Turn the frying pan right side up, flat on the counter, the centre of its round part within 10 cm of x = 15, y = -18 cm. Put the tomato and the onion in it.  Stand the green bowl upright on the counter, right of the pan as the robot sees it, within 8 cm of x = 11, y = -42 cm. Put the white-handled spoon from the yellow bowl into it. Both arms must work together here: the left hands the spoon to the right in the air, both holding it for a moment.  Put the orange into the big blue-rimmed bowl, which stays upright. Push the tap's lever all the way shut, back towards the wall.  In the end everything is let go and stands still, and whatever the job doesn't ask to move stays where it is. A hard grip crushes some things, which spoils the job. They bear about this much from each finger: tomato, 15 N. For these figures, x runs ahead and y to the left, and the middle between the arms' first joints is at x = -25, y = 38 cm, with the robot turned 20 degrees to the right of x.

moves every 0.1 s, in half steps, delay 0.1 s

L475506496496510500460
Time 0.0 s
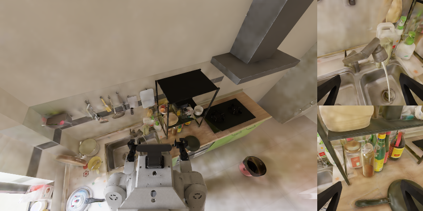C552 R544810380496538593600499504089e544797221 L425812379501538593600499499089e431797220

L445512492490518503460
L412518490487522510460
L424512492491518509460
L436514492491520508463
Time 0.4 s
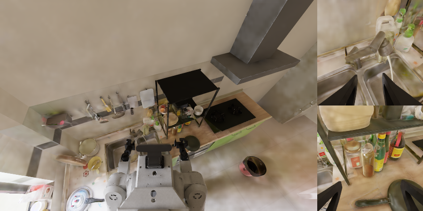C552 R544810380496538593600499504089e544797221 L415814378512544589599499487029e418796221

L449514492491518505480
L437520498490522506500
L437516503492520507500
L433520508491522508500
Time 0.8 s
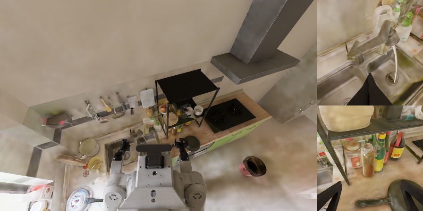C552 R544810380496538593600499504089e544797221 L405818376525550583596498473000e401793223

L440516508492518507500
L441520526494522506500
L454516528497520506500
L443522541496522509500
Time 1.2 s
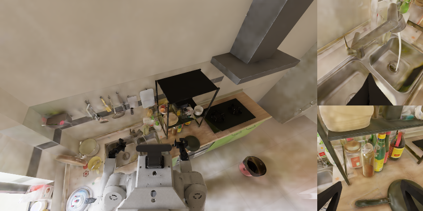C552 R544810380496538593600499504089e544797221 L395824378535556575591498459000e386789229

L460512531498518505500
L458526551496520505500
L460530564498524505500
L467524555500518504500
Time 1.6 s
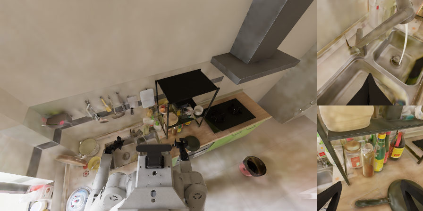C552 R544810380496538593600499504089e544797221 L389830384545559567584497445000e374786239

L461508561503514505500
L477504545503510505500
L479522548500512504500
L482508542502512503500
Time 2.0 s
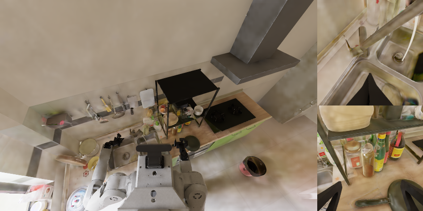C552 R544810380496538593600499504089e544797221 L384835393551561561577498437000e368785254

L476520548499512503500
L475502541504510503500
L473510550502510503500
L481504540502510503500
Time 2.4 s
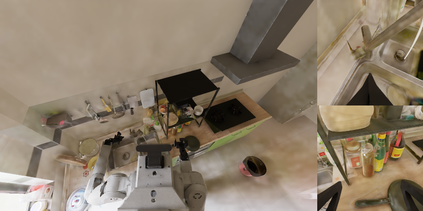C552 R544810380496538593600499504089e544797221 L382840400556561556572498431000e367785264

L478516547500512504500
L480502539504510503500
L479510544502510503500
L482502538504508503500
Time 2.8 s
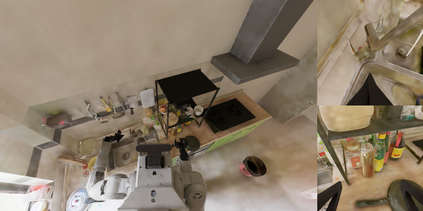C552 R544810380496538593600499504089e544797221 L380844407560562551566498425000e366784275

L478514542502510503500
L484502537503508501500
L481510540501508502500
L489502534503508501500
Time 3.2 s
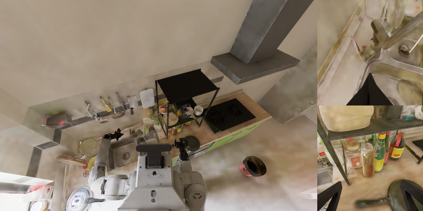C552 R544810380496538593600499504089e544797221 L376847412562563546561499421000e367783286

L485510538501508502500
L485510543501512502500
L481512545502510503500
L486500545504508503500
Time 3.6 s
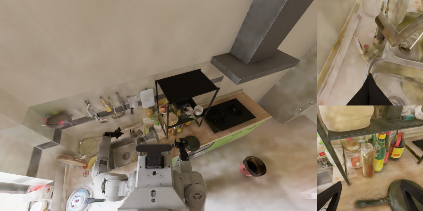C552 R544810380496538593600499504089e544797221 L374852418565564541555498416000e370782297

L490498531503506501500
L491500521
L495498512
L497500502
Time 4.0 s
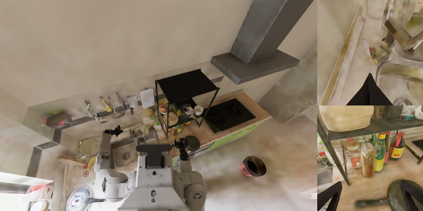C552 R544810380496538593600499504089e544797221 L373851424566563540552500415000e373780306

hold
L496500497
L497500499
L496500500
L496500500
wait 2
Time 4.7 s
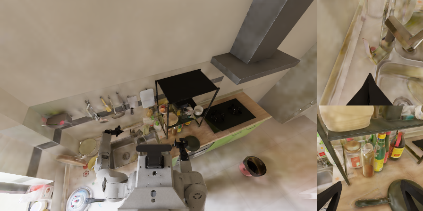C552 R544810380496538593600499504089e544797221 L373852424566564540552500414000e374780307

hold
L522512506
L544528510
L572542515
L590548518
L575536524
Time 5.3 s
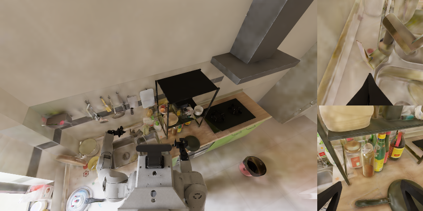C552 R544810380496538593600499504089e544797221 L381858424566564539551500414000e377782308

L553524525
L528510530
L507500533
L501496534
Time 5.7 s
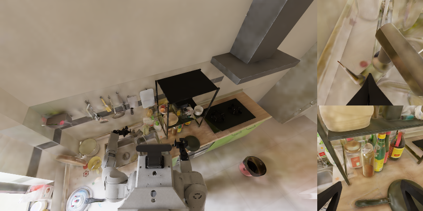C552 R544810380496538593600499504089e544797221 L392864428567564538551498414000e385784313

L504494532
L507496528
L512500525
L509500525
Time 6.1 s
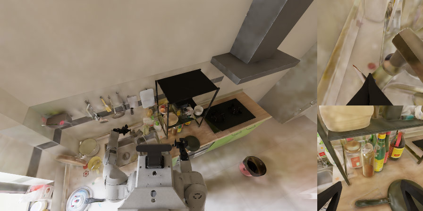C552 R544810380496538593600499504089e544797221 L391864433566564539551499414000e387781320

L506498524
L506496524
L506494524
L508494523
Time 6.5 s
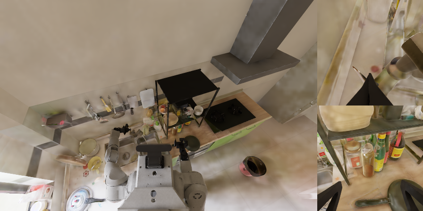C552 R544810380496538593600499504089e544797221 L392865436566564539551499414000e390779326

L507496521
L506496519
L506496519
L507494517
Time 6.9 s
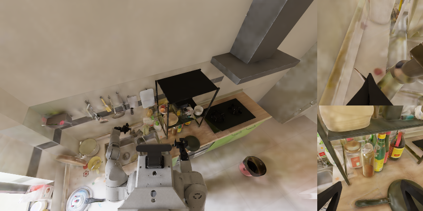C552 R544810380496538593600499504089e544797221 L392865439566564538551499414000e393776331

L507494517
L504498516e512486521
L506496515e510490517
L506496515
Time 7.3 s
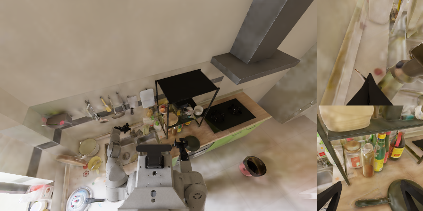C552 R544810380496538593600499504089e544797221 L392865439567565537549498413000e394773335

L507494517
L506496515
L507498512
L506498510
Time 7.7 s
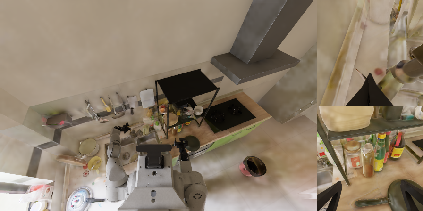C552 R544810380496538593600499504089e544797221 L392865439567565537550498413000e395773335

L506498510
L505498513e504494507
L506498510e505494509
L507496512
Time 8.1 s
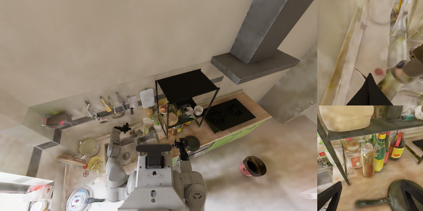C552 R544810380496538593600499504089e544797221 L392865439567565537550498413000e395773335

L508496514e503496505
L507498512e502494508
L506498510
L506498510
